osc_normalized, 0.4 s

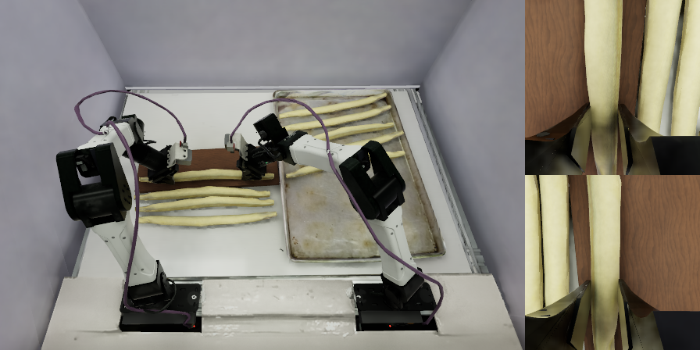R 366 96 42, 2 76 -65, 100 -2 0, 27. L 357 319 38, 7 -55 -83, -99 -13 0, 27. Camera -109 45 859, 50 -1 -87, -1 -100 1

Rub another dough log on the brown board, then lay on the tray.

[-0.003, -0.005, 0.001, 0.000, 0.000, 0.000, 0.71, -0.001, -0.003, -0.002, 0.000, 0.000, 0.000, 0.72]
